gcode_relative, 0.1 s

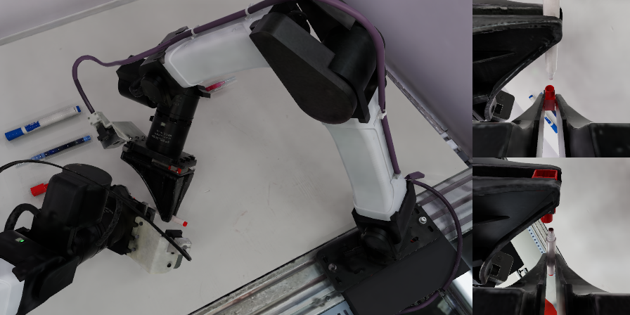R 191 -21 77, -48 62 -62, 37 -50 -78, 9. L 243 33 79, 41 -55 -73, -45 57 -68, 12. Camera -110 6 718, 45 -23 -86, -46 -89 0

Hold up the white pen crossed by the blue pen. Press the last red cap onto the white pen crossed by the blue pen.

T1 G91 G1 X0.2 Y0.5 Z0.3 A0.0 B0.0 C0.0 S0.0
T2 G91 G1 X-0.6 Y-0.4 Z-0.5 A0.0 B0.0 C0.0 S0.0
